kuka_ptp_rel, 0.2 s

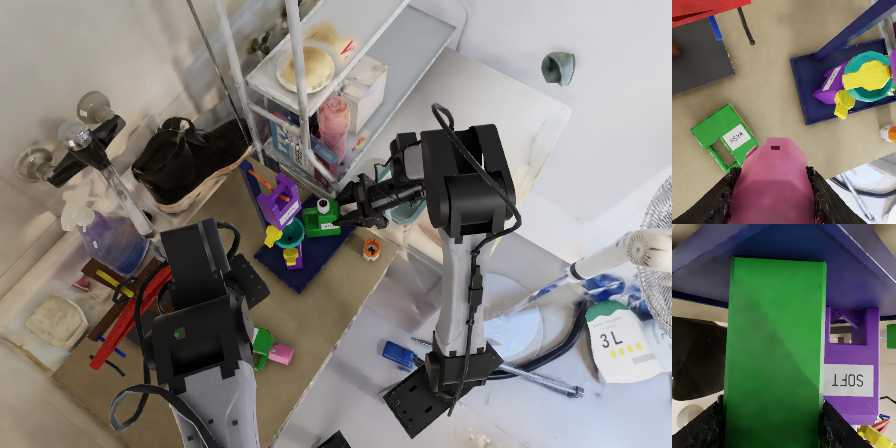R joints -29 131 68 -30 -60 86, 377 -190 151, 40 77 -50, -89 45 -1, 41. L joints -18 73 69 -58 -1 -20, 292 60 377, 44 -12 -89, 0 -99 14, 32. Camera 71 30 987, 32 -23 -92, -58 -81 0

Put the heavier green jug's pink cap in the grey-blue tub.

R: PTP_REL {A1 -0.06, A2 -0.14, A3 -0.15, A4 -0.06, A5 0.02, A6 -0.06}
R: GRIP(0.0)
L: GRIP(0.0)
